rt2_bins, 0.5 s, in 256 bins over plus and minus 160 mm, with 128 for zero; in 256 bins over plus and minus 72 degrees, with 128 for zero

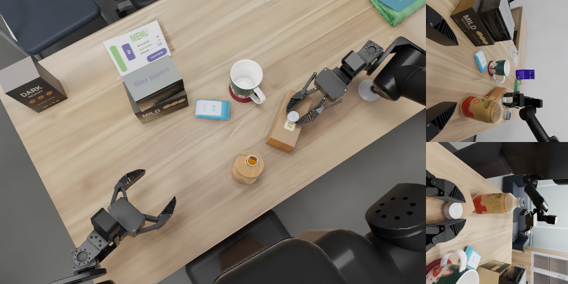R 304 -315 100, -11 94 -34, 99 11 0, 30. L 335 64 136, 29 -90 -33, -95 -30 0, 94. Camera 210 1 874, 19 -12 -97, -53 -85 0

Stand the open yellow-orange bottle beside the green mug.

0 129 128 126 128 128 128 126 158 184 145 126 127 153 0
